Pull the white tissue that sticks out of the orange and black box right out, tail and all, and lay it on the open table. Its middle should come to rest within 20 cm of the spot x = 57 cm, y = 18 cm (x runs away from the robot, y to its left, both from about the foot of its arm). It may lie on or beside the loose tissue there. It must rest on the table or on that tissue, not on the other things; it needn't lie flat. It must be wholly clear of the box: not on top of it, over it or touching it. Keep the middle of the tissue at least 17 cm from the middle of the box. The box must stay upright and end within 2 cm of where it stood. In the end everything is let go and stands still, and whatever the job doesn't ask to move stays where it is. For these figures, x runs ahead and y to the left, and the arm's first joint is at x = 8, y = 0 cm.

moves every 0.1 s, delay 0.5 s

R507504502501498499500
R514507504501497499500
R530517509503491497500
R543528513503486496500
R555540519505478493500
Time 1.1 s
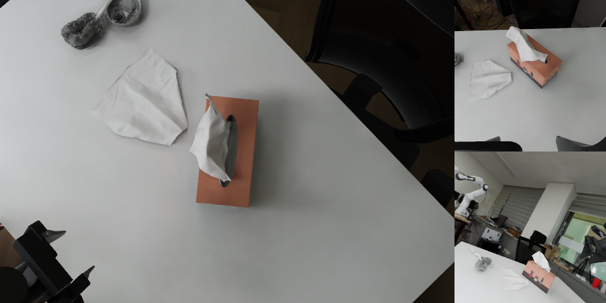C585 R437721227555569548565501424074

R558545525507471491500
R559543530510464488500
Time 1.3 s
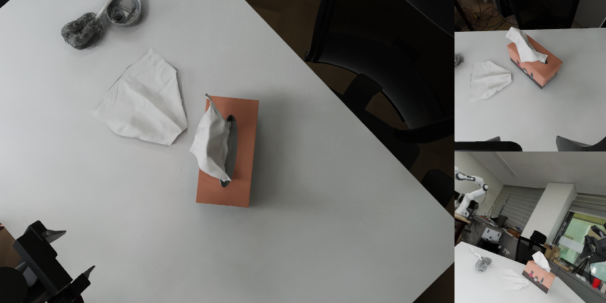C585 R438721228555568549565501424074

R558537534512461485500
R556532539514459483500
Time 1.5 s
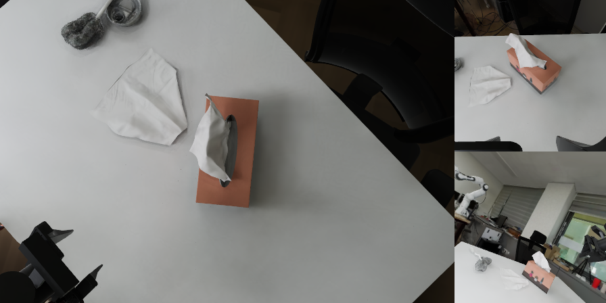C585 R443721228556565551567501426074

R556525542515458481500
R554518547516460479500
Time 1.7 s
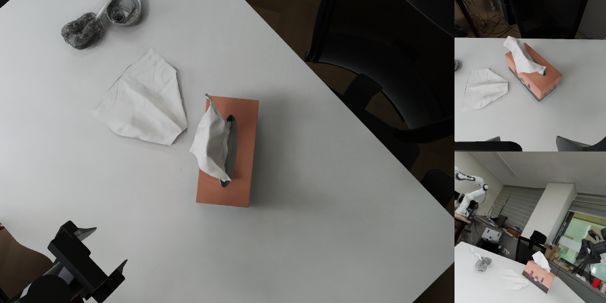C585 R452728230553563557572502431074

R550518547516463480500
R535519545513470484500
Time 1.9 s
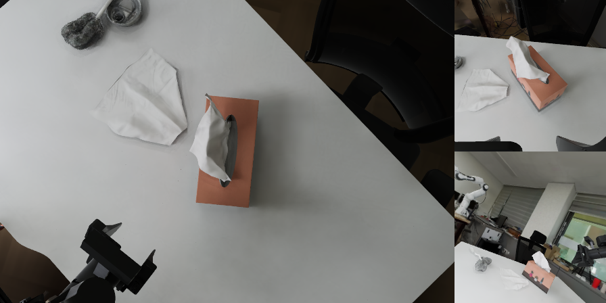C585 R462736232546560566581502442074

R523519542510475488500
R509516533506483493500
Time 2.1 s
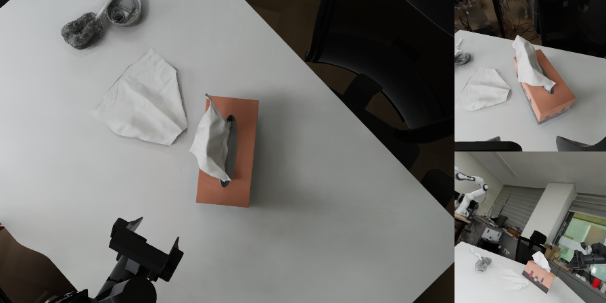C585 R474746238532552579592501461074

R502512527504487496500
R495509519503491498500
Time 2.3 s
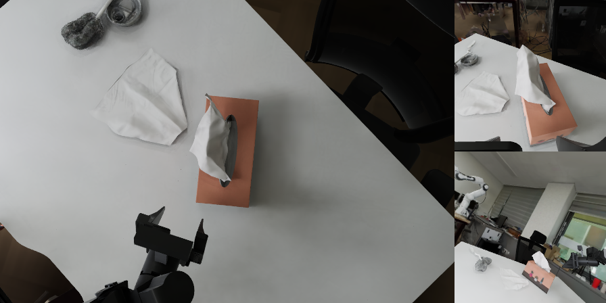C585 R482748244525546585596496474074

R494509511502494500500
R495512504500497502500
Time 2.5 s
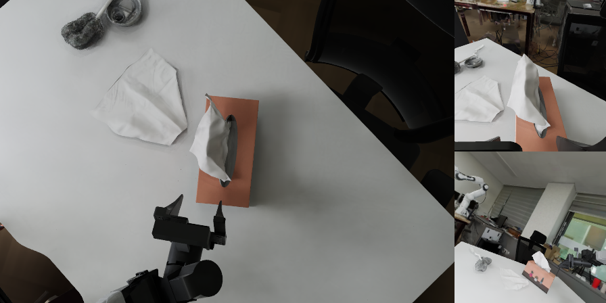C585 R490751250516538591599490487074

R496514502500498502500
R497514501
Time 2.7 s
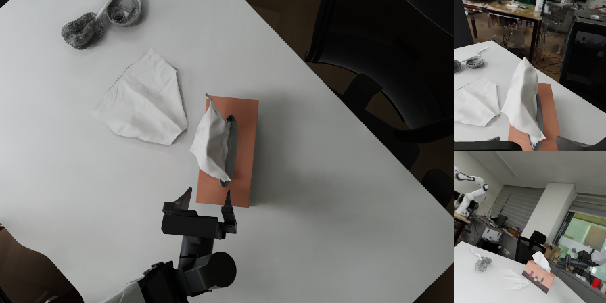C585 R493753255511535593599486493074

R497514501
R496514501499498503500
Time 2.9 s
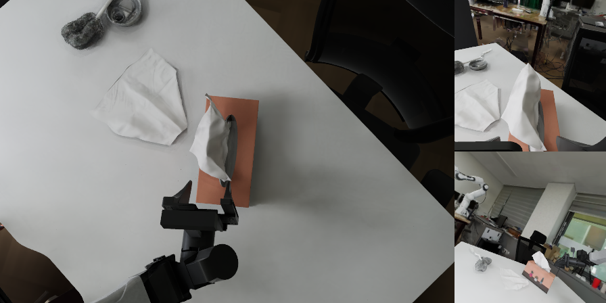C585 R492752258508533594599484497074

R497512500
R497507500
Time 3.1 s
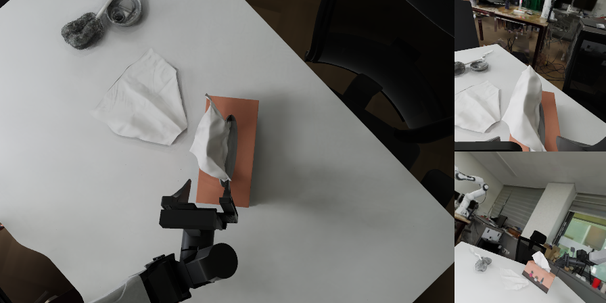C585 R492752258508532594599483498074

R498502500
R498499500
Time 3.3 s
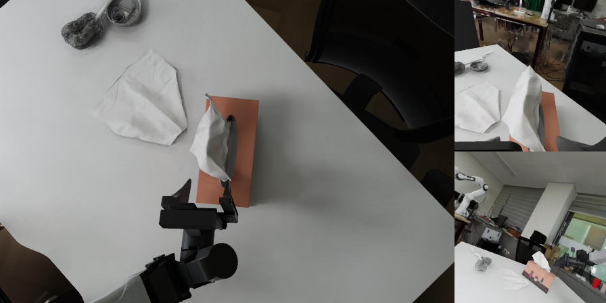C585 R492752258507532594599483498074

hold
hold
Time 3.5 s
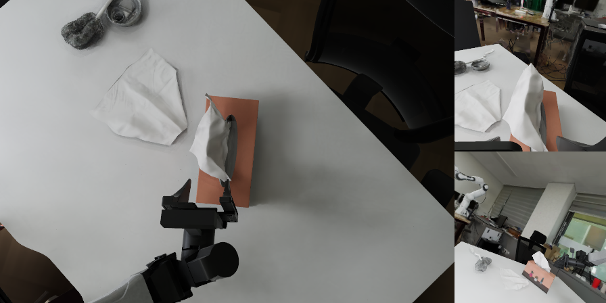C585 R492754258506532594599484499074

R500498500
R500497501
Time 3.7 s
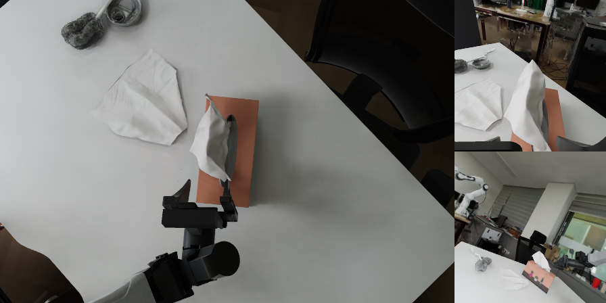C585 R492755258506533594599485499074

R501497501
R501497501
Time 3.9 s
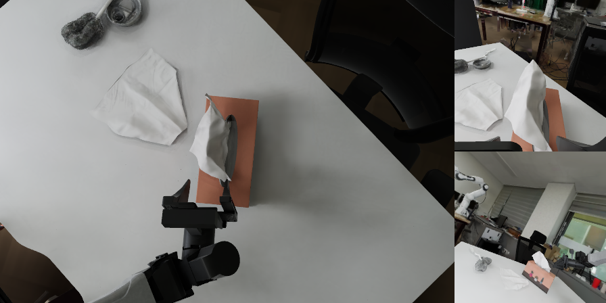C585 R491755258505533594599485500074

R501497501
hold
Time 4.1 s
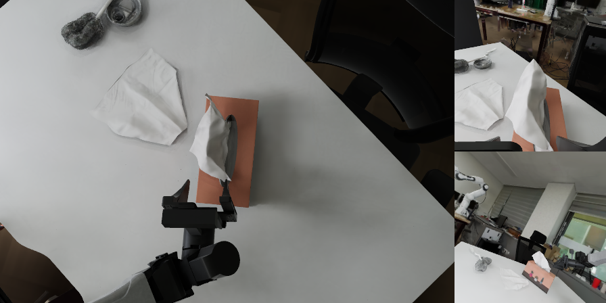C585 R491756258505533594599486500074

hold
hold
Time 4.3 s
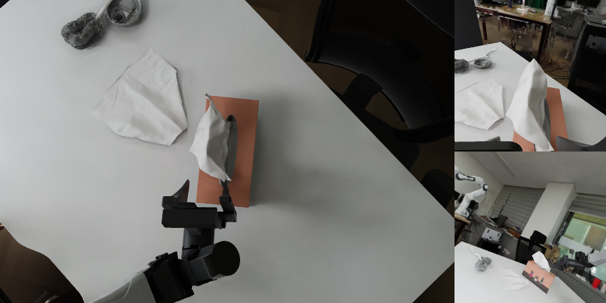C585 R491756258505533594599486500074

hold
hold
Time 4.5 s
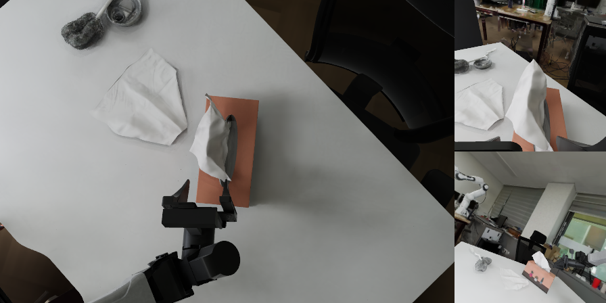C585 R491755258505533594599486500074

R500501505
R501503510
R502507521
R504513530500500500500
R506519534
R506523534
R507520528499503501500
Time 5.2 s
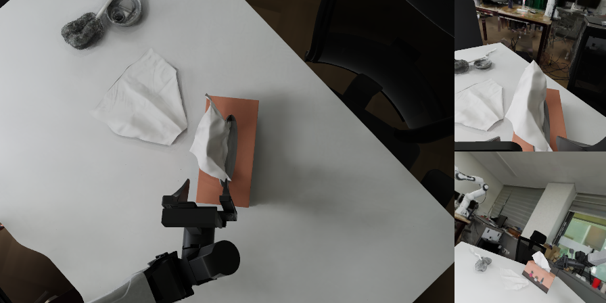C585 R491755259505533594599485500074

R509515523499503500500
R510510516500504499500
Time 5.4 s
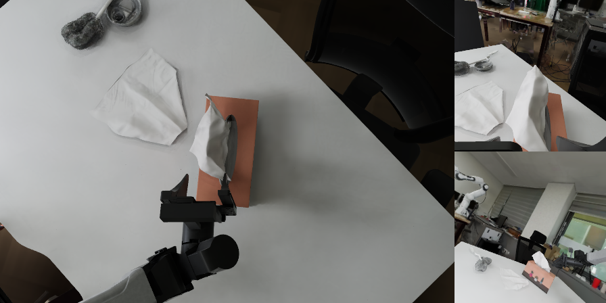C585 R491754263503532595599484502074

R510508511500504499500
R508508504499504500500
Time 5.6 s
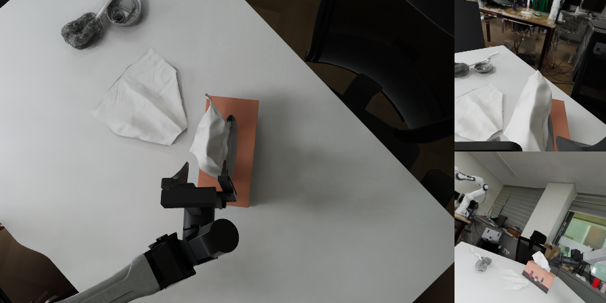C585 R490756269502532595599485504074

R508508502499503500500
R507508500499503500500
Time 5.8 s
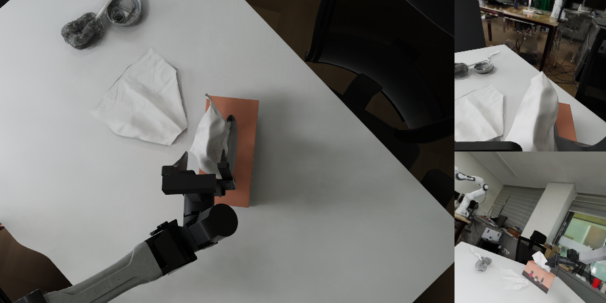C585 R490759274500533594599486505074

R505509499499503501500
R504511498499503501500
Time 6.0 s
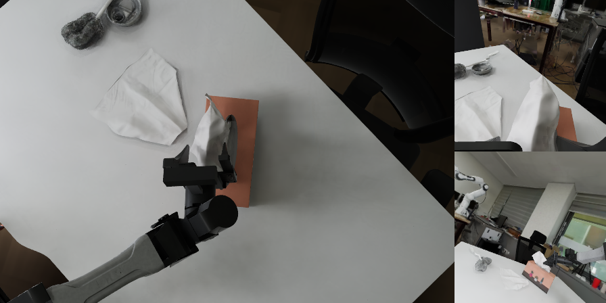C585 R491760277501533595599485504074

R504511498499503501500
R503510498
